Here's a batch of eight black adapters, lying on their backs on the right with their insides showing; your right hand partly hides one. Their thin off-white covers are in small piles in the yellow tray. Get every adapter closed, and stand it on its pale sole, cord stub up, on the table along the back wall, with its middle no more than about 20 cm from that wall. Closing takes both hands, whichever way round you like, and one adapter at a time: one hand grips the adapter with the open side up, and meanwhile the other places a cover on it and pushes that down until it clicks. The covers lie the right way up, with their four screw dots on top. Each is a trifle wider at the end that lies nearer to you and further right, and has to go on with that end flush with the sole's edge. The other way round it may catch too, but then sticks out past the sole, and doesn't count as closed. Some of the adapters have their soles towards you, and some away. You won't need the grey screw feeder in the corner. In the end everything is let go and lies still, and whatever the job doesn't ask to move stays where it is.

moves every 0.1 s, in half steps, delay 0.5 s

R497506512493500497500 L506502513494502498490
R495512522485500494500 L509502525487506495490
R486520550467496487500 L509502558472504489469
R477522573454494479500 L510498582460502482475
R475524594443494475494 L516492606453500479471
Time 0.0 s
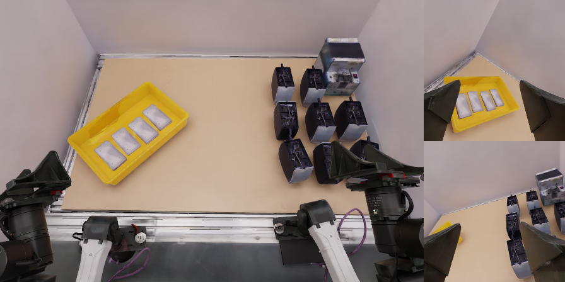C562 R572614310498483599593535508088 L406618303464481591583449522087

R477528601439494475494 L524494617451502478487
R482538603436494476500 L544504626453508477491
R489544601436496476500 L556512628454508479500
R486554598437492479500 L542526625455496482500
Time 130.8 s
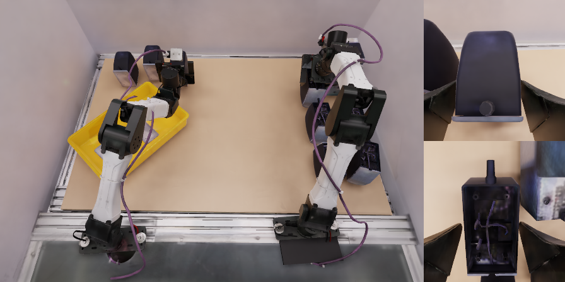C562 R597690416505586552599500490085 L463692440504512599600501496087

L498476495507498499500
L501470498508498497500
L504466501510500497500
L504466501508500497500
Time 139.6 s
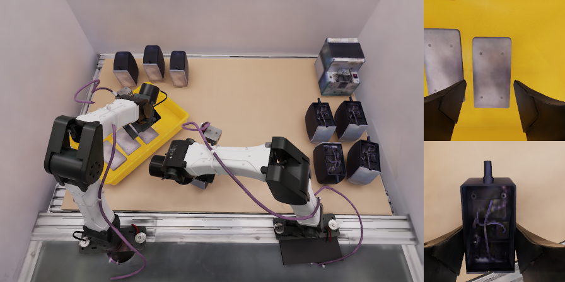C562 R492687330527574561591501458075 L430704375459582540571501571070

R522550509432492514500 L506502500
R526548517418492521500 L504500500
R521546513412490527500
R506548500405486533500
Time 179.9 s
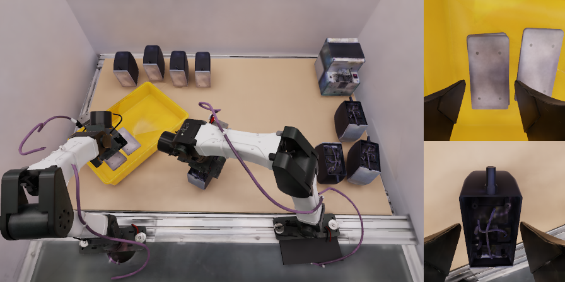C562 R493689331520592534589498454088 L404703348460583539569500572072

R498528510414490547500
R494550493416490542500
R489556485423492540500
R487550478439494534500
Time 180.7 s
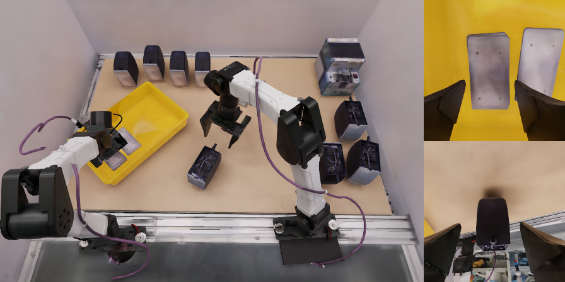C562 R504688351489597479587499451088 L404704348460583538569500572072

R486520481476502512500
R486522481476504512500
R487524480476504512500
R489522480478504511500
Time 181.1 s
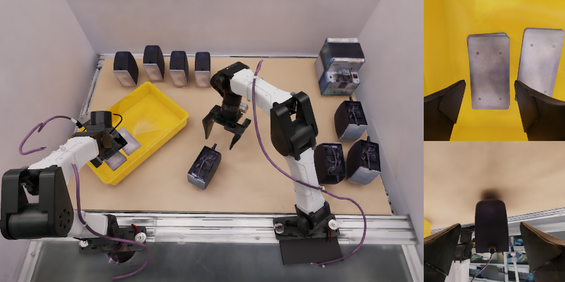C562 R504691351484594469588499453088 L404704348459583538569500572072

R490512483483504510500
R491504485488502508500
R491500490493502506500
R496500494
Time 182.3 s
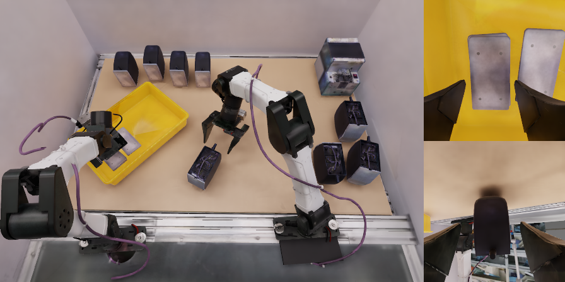C562 R502693348478589459588499452088 L404704348459583538569501573072

R481508484495502507500 L502510501
R475514471493502508500 L503512499500502500500
R476514464494500504493 L504508501
R471506465499500504493 L502504505
R473496470501500503492 L501500507
R478488474 L501498507
R486480488 L501498507
R486474497505504504500 L501498507
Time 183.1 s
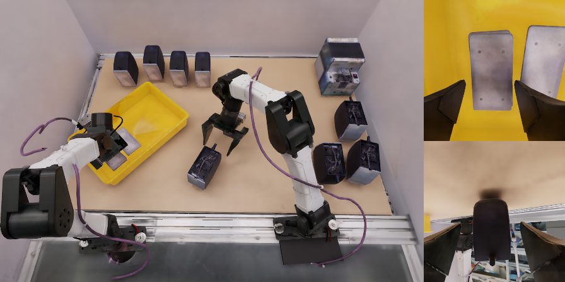C562 R502696346477587456587499451087 L404705347459583537569501573072

R487472501505504504500 L501498507
R487472499505502504500 L500500504
R487472499505502504500
R487472499505502504500
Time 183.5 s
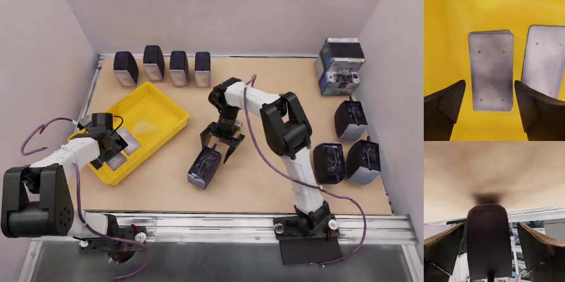C562 R500700341478586453588497453079 L404706347459583537569502572072

R489474500505502504500
R491478501
R495488502
hold
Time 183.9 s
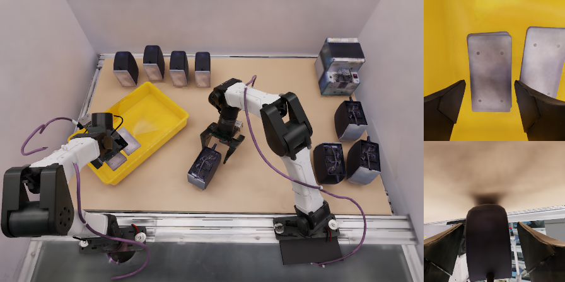C562 R500700341478586454588497453079 L404705348459583538569501573072

hold
hold
hold
hold
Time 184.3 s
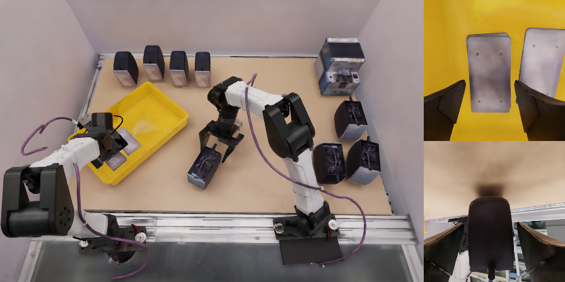C562 R498696341476586456588499452079 L404705348459583538569500573072

R503504497
R503504497
R503504497
R503504497498500499462 L500500500501500498468
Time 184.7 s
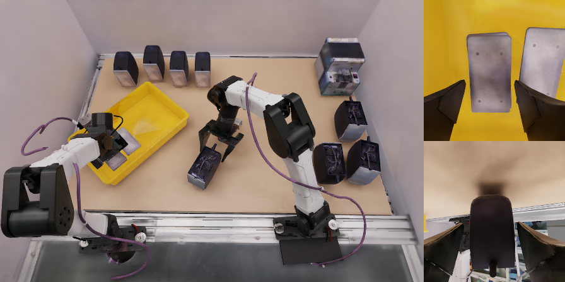C562 R498696341476587456587500452079 L404705348459583538569501573072

R503504499498500499461 L501500498501500498468
R503504499498500499473 L500500500501500498478
R500504500498500499481 L502500501501500498481
R500504500498500499481 L502498501501500498481
R500504500498500499481 L502498501501500498481
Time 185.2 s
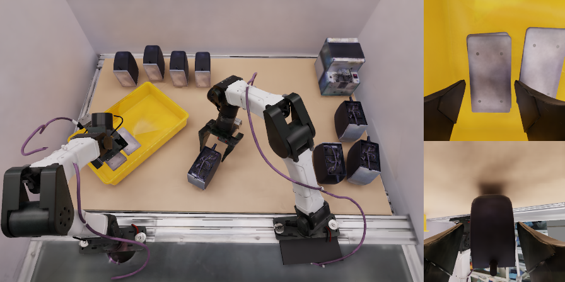C562 R498696341476587456587500452074 L404705348459583538569501572067

L502490501503500499490
L502480501506502500490
L501456498510500502490
L497432492514500503490
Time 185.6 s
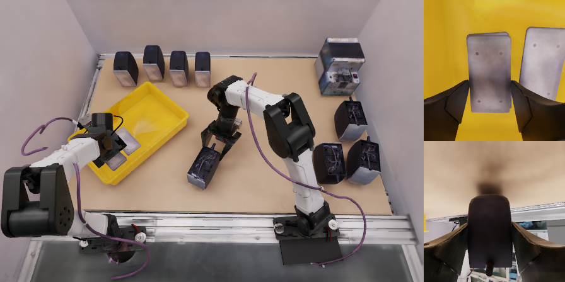C562 R498696341476587456587500452061 L404705348459583538569501572060

L497400481509500510490
L496378473501500513490
L520370467492512514490
L540366464490522515490
L577394447489540511490
L602420433491552507490
L617438424491560505490
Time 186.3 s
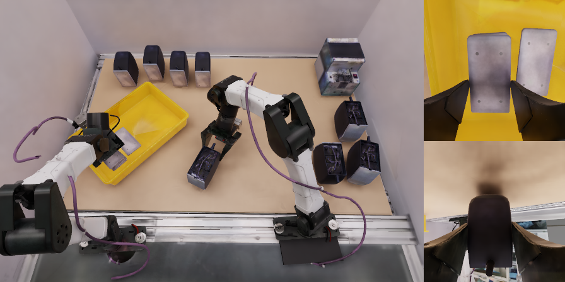C562 R498696341476586456587499452061 L404696346459580543570497571060

L622442426494562504490
L629444436497562501490
L633446442500562500490
L640454442505562498490
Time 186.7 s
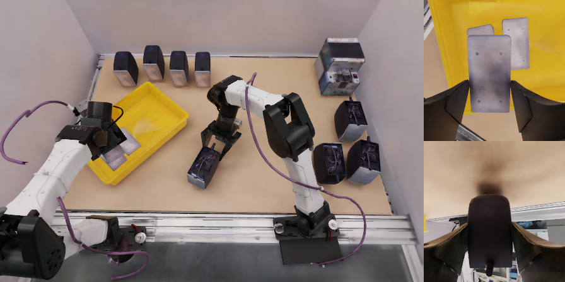C562 R498696341476586456587499451061 L417679342466580550583500556060

L644458444509562495490
L648468443511562494490
L650472444511562494490
L645474451512558492490
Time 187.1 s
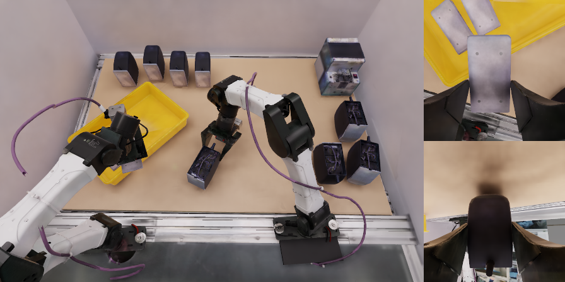C562 R498696341476586455587499451061 L436674333484581556597502524060

L641472455513556490490
L609470471513540490490
L581470481510530491490
L550470494507514492490
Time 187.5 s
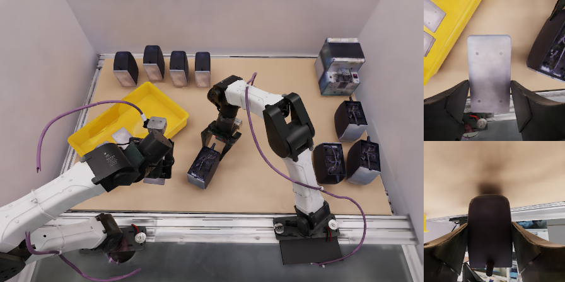C562 R498696341476586455587499451061 L459671321509581558599501483060

L531470504506506491490
L523472507506502491490
L521474506504502491490
L519474506504500491490
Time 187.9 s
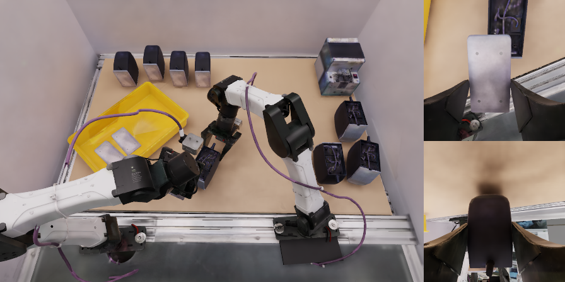C562 R498696341476586455587499451061 L477672313525580554589502455060

L519474506504500491490
L517476507503500493490
L511486504
L504496501
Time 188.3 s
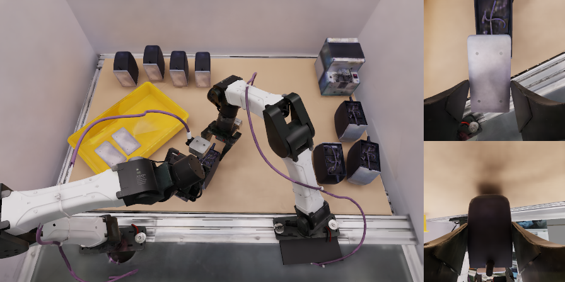C562 R498696341476586455587499451061 L480672312527580554587503451060

hold
hold
hold
L506502511502502501490
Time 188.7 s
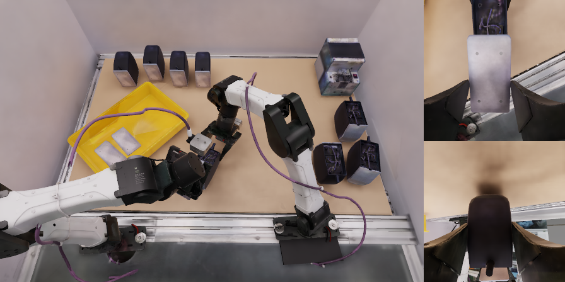C562 R498696341476586455587499451061 L483668313531578555587500451060

L518502520503502499490
L531506547
L540508568503500497490
L542512584503496497490
L540516583505496498490
L533518563
L524518546501500496490
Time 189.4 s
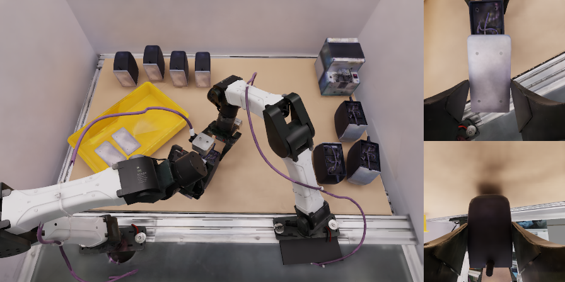C562 R498696341476586455587499451061 L485670314531578555586501450060

L512512529501500496490
L503510519499500497490
L500506511
L497506507
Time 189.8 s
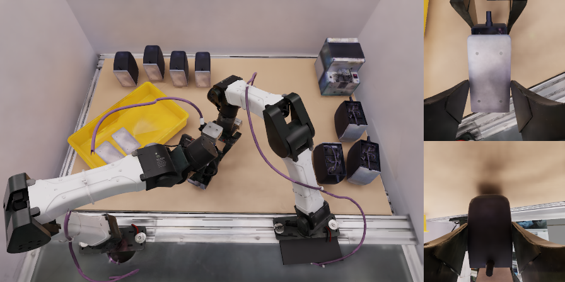C562 R498696341476586455587499451061 L490674326527578557588503453060

L495506507
L495506507
L495506507
L496506505
